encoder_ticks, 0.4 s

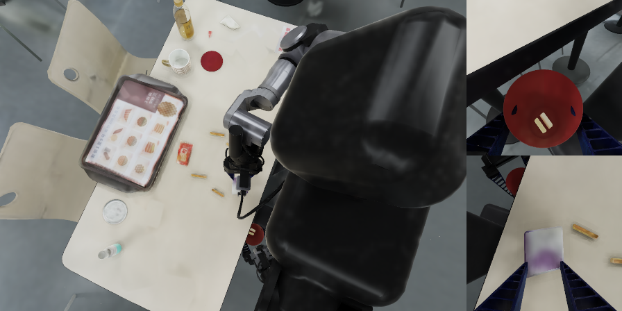R joints -37 -34 63 -120 -51 75 -121, 161 32 59, -17 46 -87, 93 36 0, 47. L joints 5 46 -96 -64 -114 63 -60, 33 199 -86, 65 -55 -52, -64 -77 0, 78. Camera 161 97 928, 7 -15 -99, -92 -40 0
1625,1661,2768,681,1469,2900,668,47,2100,2567,953,1325,752,2767,1366,78

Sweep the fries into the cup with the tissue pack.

1651,1567,2717,665,1426,2861,637,36,2100,2567,953,1325,752,2767,1366,76
